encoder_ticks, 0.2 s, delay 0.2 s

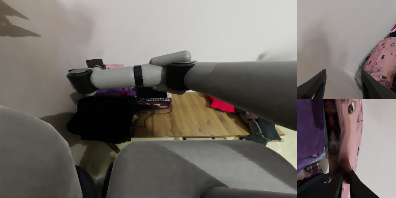R joints -73 -28 -75 -78 -8 80 -11, 502 310 406, 89 25 -37, 35 11 93, 9. L joints -83 116 -46 -109 59 4 -47, 425 405 688, 89 -29 -35, -45 -60 -67, 44. Torso joints 709. Base. Camera 64 58 624, 70 -1 -71, -1 -100 0
1218,1734,1198,1155,1956,2962,1921,9,1106,3364,1521,811,2724,2093,1512,44,709,0,0,2048

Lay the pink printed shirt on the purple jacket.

1218,1731,1175,1180,2102,2937,1830,0,1106,3364,1521,811,2724,2093,1512,45,709,0,0,2048
